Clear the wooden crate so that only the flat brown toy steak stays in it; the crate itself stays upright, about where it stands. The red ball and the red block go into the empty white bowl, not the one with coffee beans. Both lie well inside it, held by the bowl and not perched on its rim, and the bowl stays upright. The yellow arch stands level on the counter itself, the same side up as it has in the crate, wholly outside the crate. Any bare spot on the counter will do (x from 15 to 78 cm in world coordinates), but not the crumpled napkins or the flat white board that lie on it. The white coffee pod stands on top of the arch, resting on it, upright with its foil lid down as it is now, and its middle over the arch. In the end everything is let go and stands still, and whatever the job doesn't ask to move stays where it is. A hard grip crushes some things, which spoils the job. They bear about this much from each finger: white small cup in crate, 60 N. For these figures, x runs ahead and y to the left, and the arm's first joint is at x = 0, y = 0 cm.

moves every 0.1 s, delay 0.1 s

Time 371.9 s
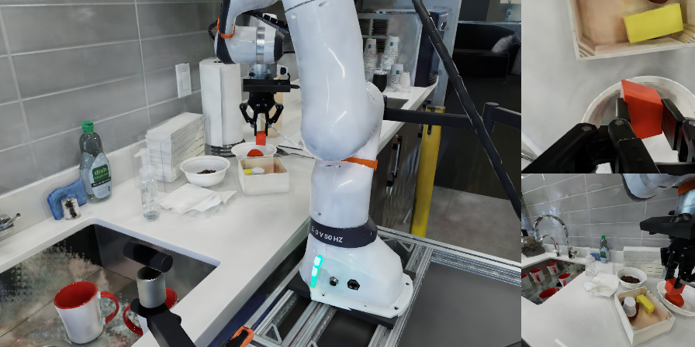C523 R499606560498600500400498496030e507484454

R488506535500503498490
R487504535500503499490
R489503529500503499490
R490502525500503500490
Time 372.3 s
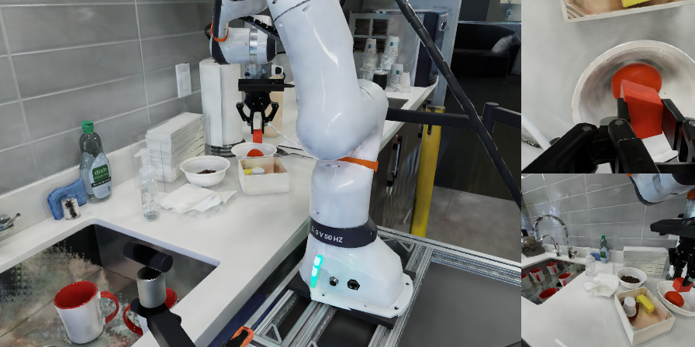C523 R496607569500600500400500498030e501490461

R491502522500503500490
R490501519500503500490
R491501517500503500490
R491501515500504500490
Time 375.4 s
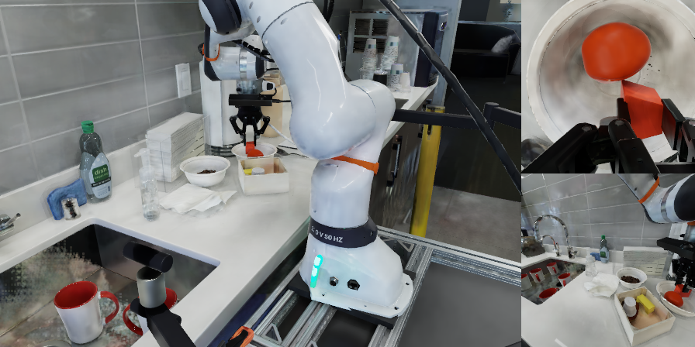C523 R490622579500600498400500505030e494504473

R501511503502498500490
R501511503502497500490
R501511504502497500490
R501510504502497500490
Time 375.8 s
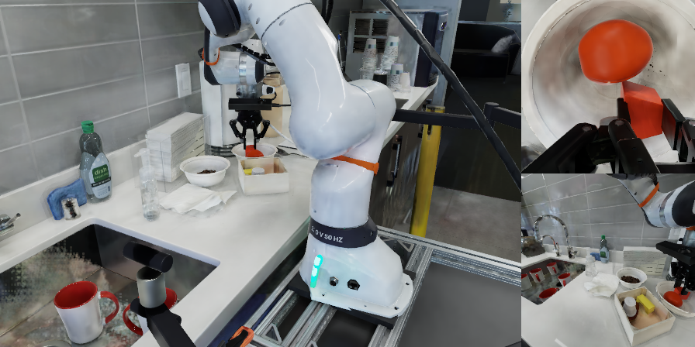C523 R490625579500600498400500506030e493505474

R502507504502497500490
R502504505503497500490
R502502504503497500490
R501501504503497500490
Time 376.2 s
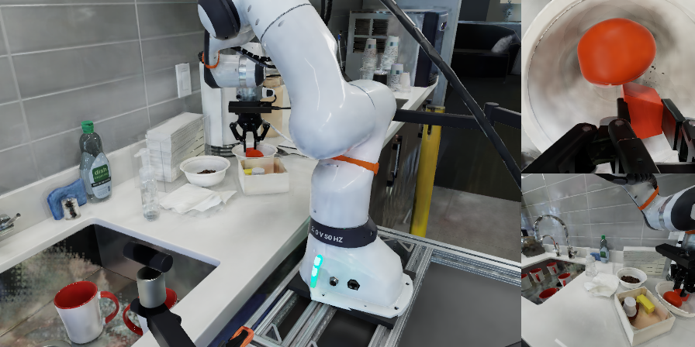C523 R490627579500600498400501506030e493507475

R501500504502497500490
R501500503502497500490
R501501502502497500490
hold
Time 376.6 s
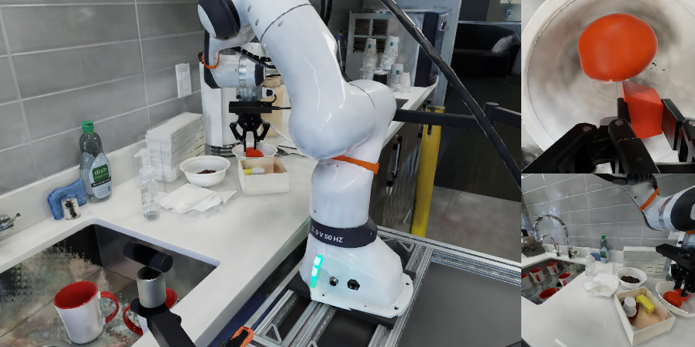C523 R490627580501600499400501505030e493507475

hold
R501501498
R501500498
hold
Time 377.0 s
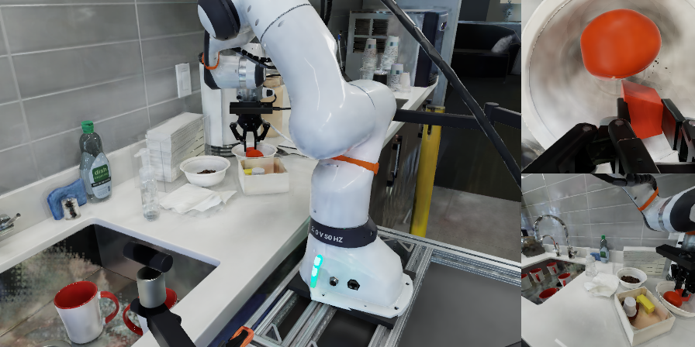C523 R490627580501600500400501503030e493507475

hold
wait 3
R499499499500500501514
R499499499500500501510
R500499499500500501510
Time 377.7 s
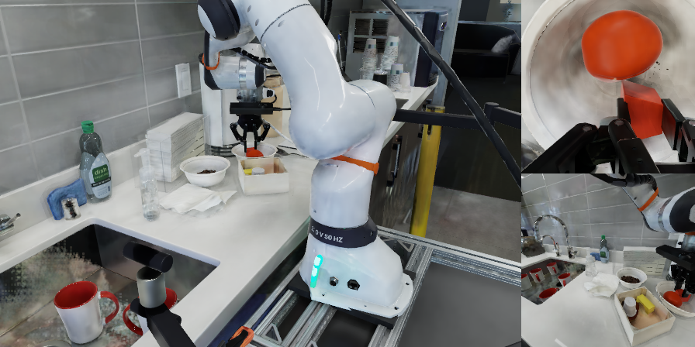C523 R490628580501600500400501503033e493507475

hold
hold
R500498499
R499498499
hold
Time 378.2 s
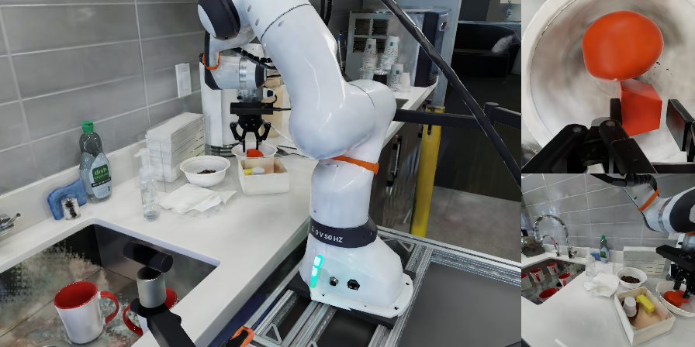C523 R491627580500600500400500503040e493507475

hold
hold
hold
R501492500
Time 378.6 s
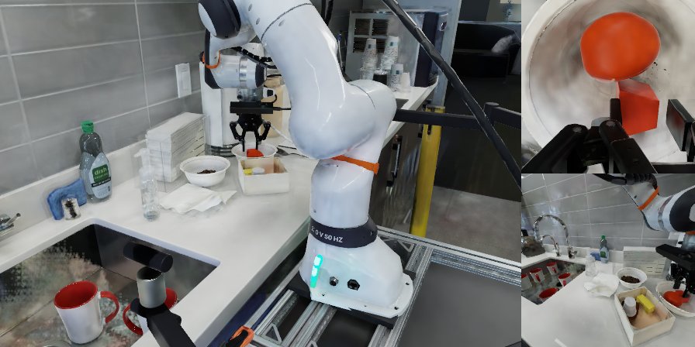C523 R490627580500600500400500503040e494506474

R501484500
R500465498500499499500
R501449494499497499500
R501453477498496498484
R498463462498495498484
